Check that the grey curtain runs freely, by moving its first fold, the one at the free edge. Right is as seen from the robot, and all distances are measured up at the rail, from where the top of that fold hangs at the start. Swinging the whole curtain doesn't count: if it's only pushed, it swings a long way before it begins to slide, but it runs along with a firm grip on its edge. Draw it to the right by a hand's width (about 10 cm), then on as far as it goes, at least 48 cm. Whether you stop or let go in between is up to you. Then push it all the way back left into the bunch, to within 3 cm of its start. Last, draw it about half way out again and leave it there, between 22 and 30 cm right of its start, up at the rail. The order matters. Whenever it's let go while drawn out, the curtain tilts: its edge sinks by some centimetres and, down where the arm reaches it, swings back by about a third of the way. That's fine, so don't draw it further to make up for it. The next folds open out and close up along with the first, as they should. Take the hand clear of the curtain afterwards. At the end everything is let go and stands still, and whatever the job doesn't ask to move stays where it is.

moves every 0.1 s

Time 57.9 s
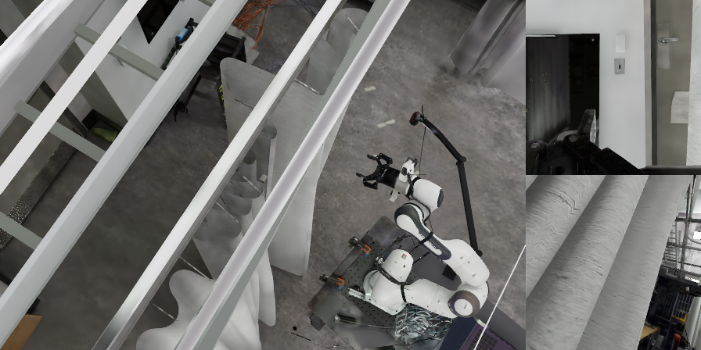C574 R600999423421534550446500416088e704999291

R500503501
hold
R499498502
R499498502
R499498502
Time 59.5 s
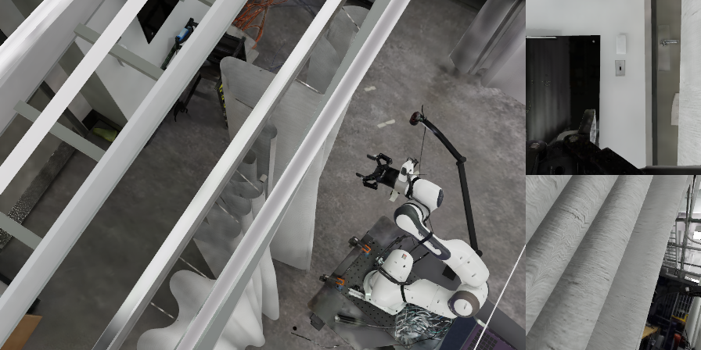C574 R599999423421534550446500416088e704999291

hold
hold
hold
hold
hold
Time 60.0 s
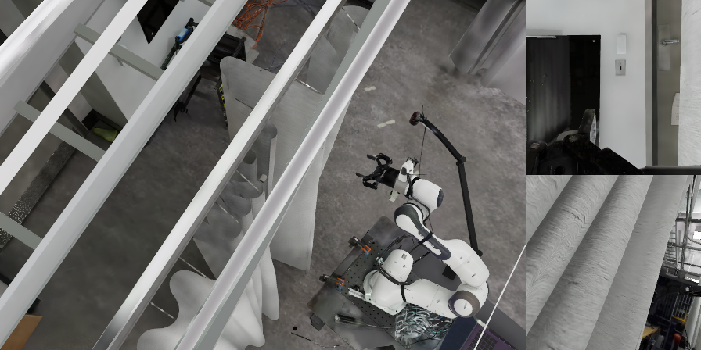C574 R599999423421534551446500416088e704999291

hold
hold
hold
hold
hold
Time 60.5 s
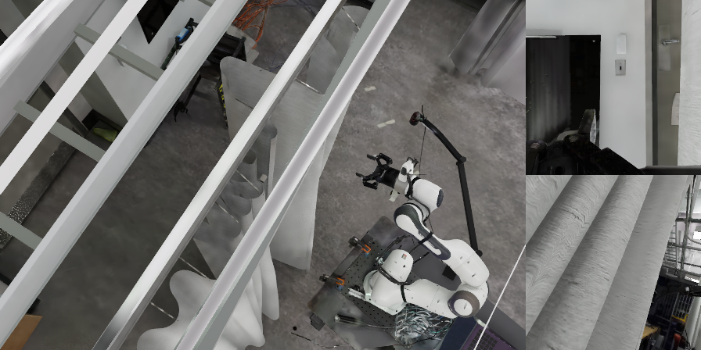C574 R599999423421534551446500416088e704999291

done
